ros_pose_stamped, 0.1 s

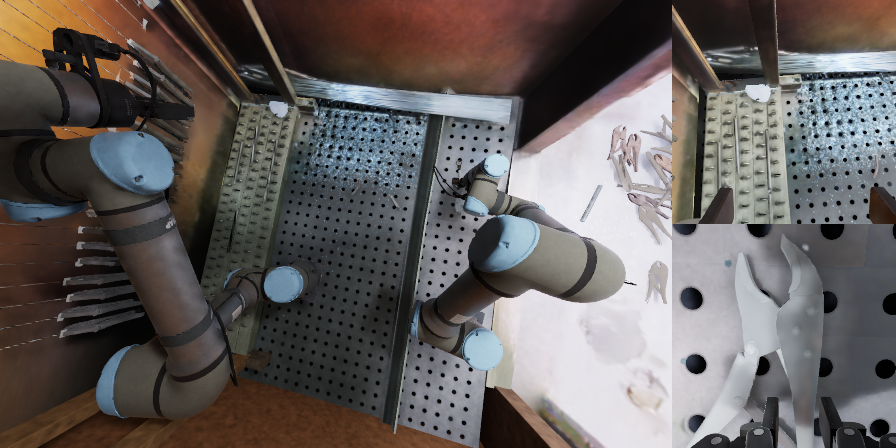R 560 -242 53, 3 -1 -100, -13 99 -2, 30. L 370 546 718, 48 0 -88, 2 -100 1, 87. Camera 186 61 1165, 7 17 -98, 27 -95 -14
right_pose: {position: {x: 0.5602, y: -0.2422, z: 0.0533}, orientation: {x: -0.066, y: 0.998, z: -0.007, w: 0.012}}
right_gripper: {position: 0.0302}
left_pose: {position: {x: 0.3695, y: 0.5455, z: 0.7175}, orientation: {x: 0.969, y: 0.010, z: 0.247, w: 0.001}}
left_gripper: {position: 0.0874}

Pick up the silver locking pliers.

right_pose: {position: {x: 0.5546, y: -0.2396, z: 0.0470}, orientation: {x: -0.071, y: 0.997, z: -0.007, w: 0.012}}
right_gripper: {position: 0.0301}
